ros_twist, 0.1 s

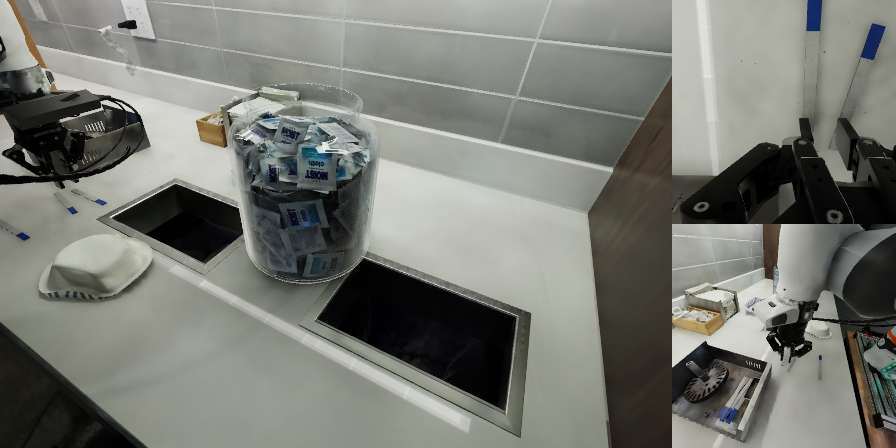R 405 250 35, 0 1 -100, -99 -12 0, 24. Camera 224 -541 395, 66 43 -61, 56 -83 3

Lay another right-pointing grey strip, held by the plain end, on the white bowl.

twist: {linear: {x: 0.000, y: 0.003, z: -0.017}, angular: {x: 0.00, y: 0.00, z: 0.00}}
gripper: {position: 0.024}
